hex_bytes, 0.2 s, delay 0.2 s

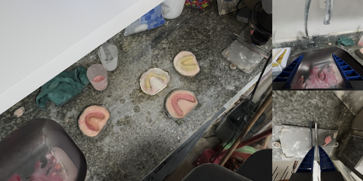R 446 873 578, 7 99 16, 57 -17 81, 14. L -401 779 30, -44 25 86, 89 -1 46, 102. Camera 1093, 0 92 40, 100 0 0

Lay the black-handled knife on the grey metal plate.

9486E271A7F68E9858785800800800800800800000
